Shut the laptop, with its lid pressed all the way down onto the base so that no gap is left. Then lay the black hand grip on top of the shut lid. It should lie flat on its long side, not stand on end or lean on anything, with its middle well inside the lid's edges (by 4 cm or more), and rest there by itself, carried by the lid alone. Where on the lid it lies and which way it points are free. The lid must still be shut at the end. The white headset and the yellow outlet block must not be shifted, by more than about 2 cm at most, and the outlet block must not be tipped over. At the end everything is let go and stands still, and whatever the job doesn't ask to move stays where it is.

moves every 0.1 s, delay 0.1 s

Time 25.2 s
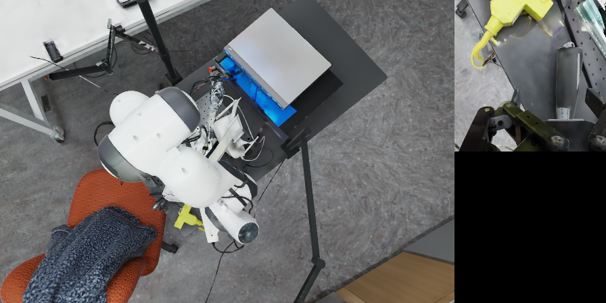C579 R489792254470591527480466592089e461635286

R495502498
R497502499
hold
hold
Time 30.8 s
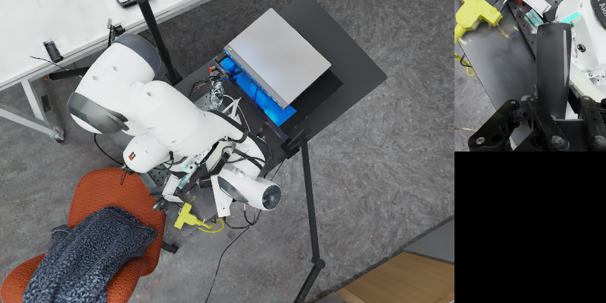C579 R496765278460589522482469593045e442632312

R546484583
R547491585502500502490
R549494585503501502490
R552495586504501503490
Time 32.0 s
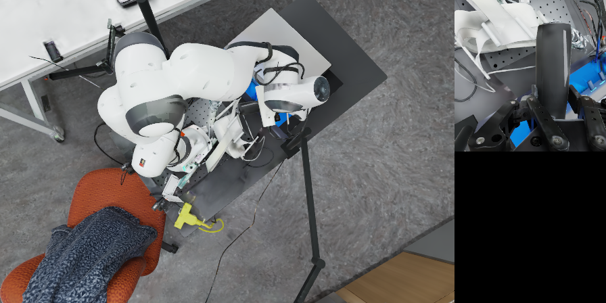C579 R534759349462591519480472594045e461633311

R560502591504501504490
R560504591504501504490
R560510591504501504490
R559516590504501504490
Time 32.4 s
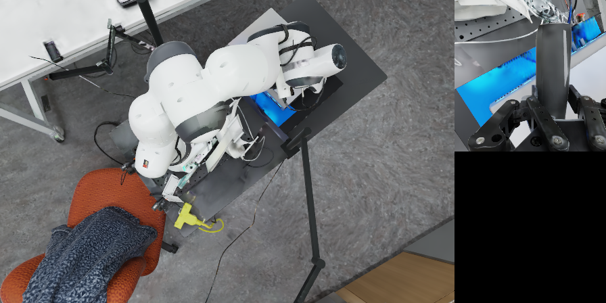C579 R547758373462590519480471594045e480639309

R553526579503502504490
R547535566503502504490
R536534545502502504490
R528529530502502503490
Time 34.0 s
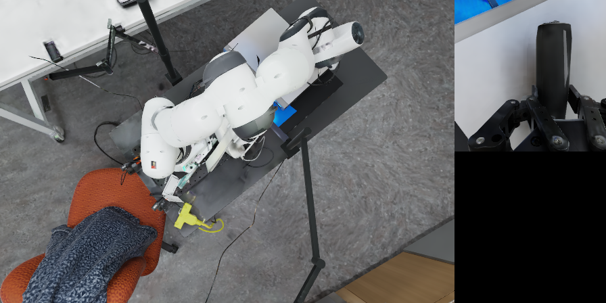C579 R565770400459589522482468593045e507660316

R498498501
R498499500
hold
hold
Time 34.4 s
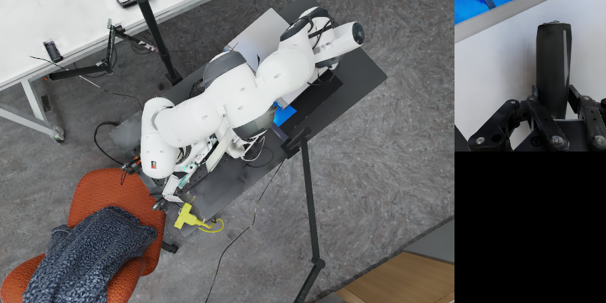C579 R565770400459588523482468593045e507660316

R500499498
hold
hold
hold
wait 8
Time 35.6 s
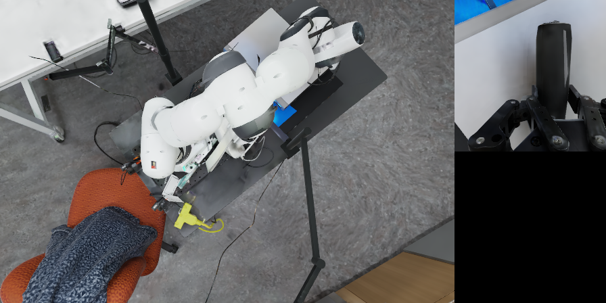C579 R565770400459588523482468593045e507660316

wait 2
R498504500
R498507500
R499510500
R500511501
R501513502
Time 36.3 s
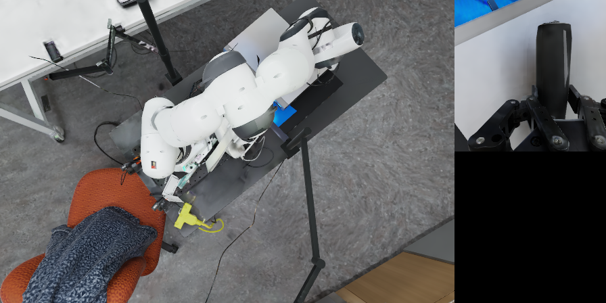C579 R564771399458588522482468593045e507660316

R502514503
R503515504
R504516506
R505517507
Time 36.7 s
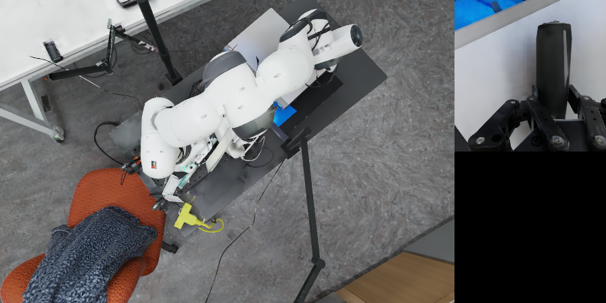C579 R563772398458588521482469593045e507660316

R506518507
R506519507
R506519506
R500500500500500500490
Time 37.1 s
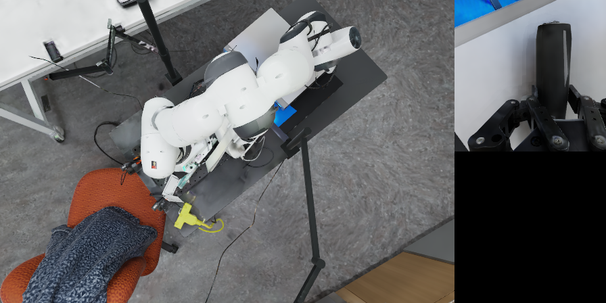C579 R563774398457588522482468593045e508661316

hold
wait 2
R500500500500500500526
R500500500500500500526
R500500500500500500526
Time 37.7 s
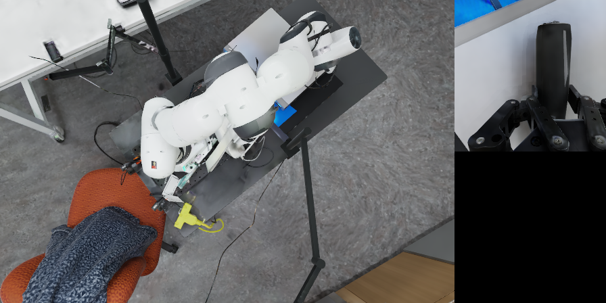C579 R563774398457588522482468593048e508661316

R500500500500500500519
R500501500500500500509
hold
R500502499
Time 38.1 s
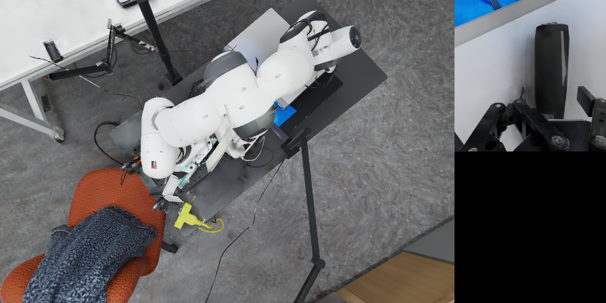C579 R563774399457588522482468593071e507661316

R500503499
R500503499
R500503500
R500502500
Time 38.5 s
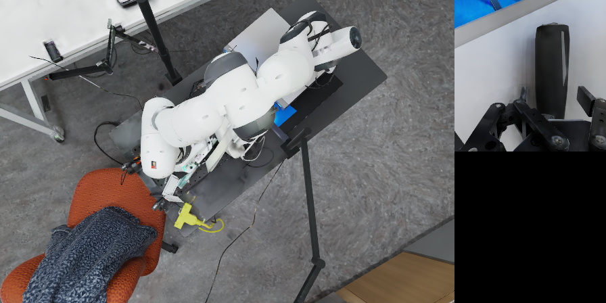C579 R563774398457588522482468593071e507661316

R501502500
R503492499500500500518
R506482498500500500518
R510463496500500500514
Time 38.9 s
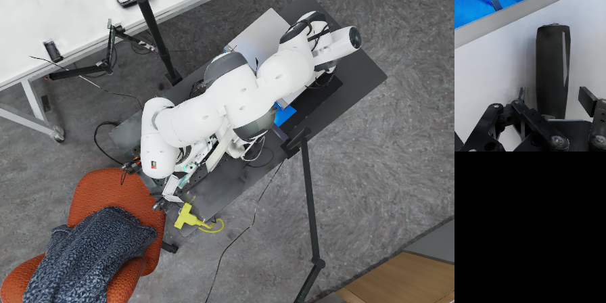C579 R563774398457588522482468593079e507661316

R514446494
R516435494
R516432494
R512443497
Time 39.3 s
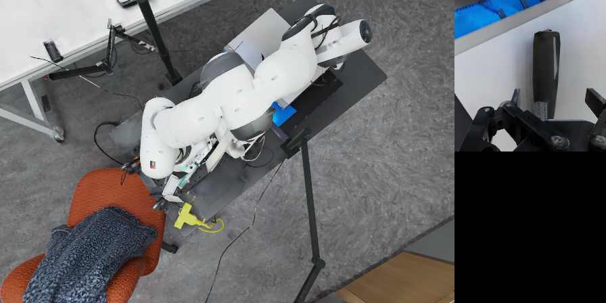C579 R566761396457588521480468593089e505658314

R509456500
R505473503
R502485505501503502500
R501492505501503502500
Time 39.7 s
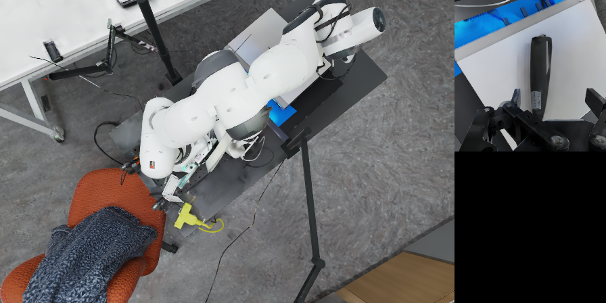C579 R569749394459589520479470593089e503655314

R500494505501503502500
R500494505501502502500
R500494505501502502500
R501494505
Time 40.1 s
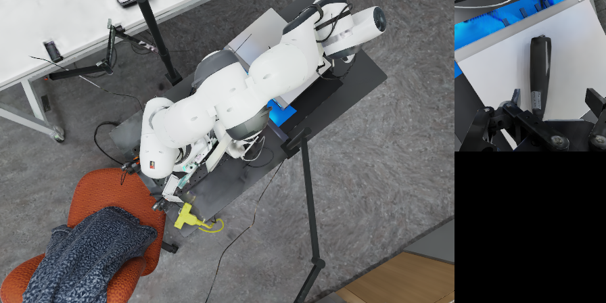C579 R569749394458589520480470593089e503655314

R501496505
R501498504
R501501502
R501502502
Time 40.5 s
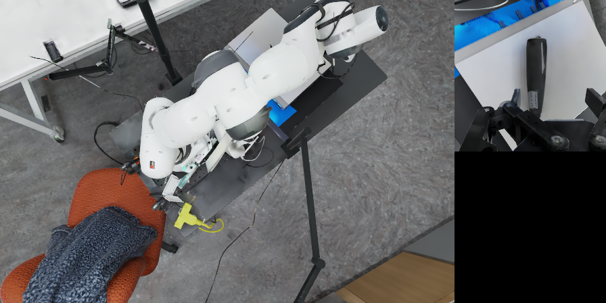C579 R569747395457588521482469593089e503655314

R501503501
R501502501
R501502501
hold
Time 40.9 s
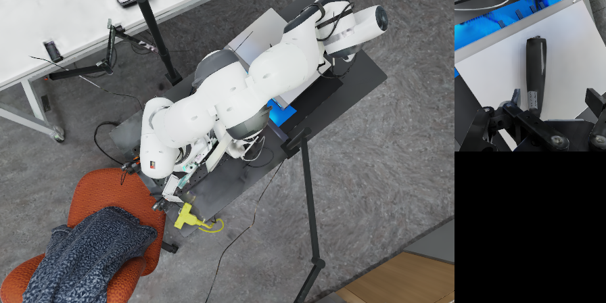C579 R569748395457588521482469593089e503655314

hold
hold
hold
hold
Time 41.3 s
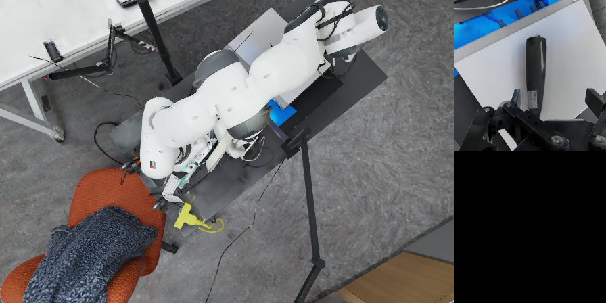C579 R569748395457588521482469593089e503656314

hold
hold
hold
hold
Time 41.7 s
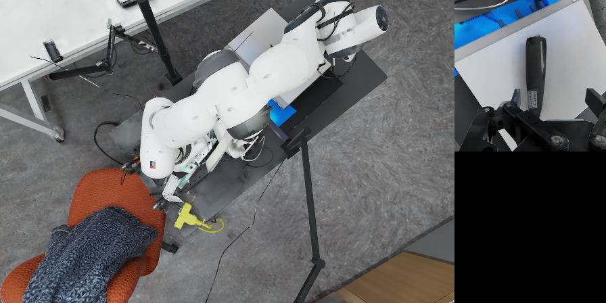C579 R569748395457588521482469593089e503656314

hold
hold
hold
hold
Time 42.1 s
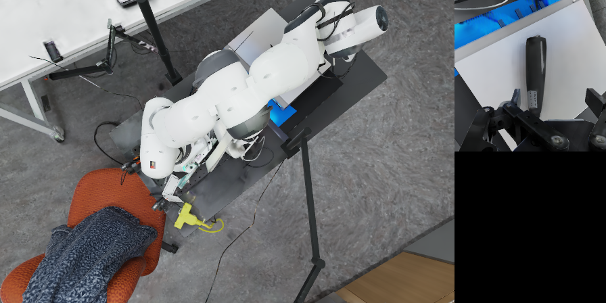C579 R569748395457588521482469593089e503656314

hold
hold
hold
hold
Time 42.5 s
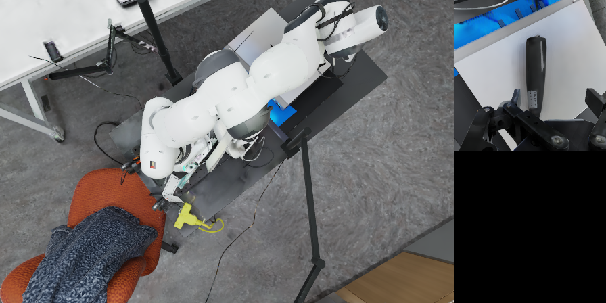C579 R569748395457588521482469593089e503656314

done
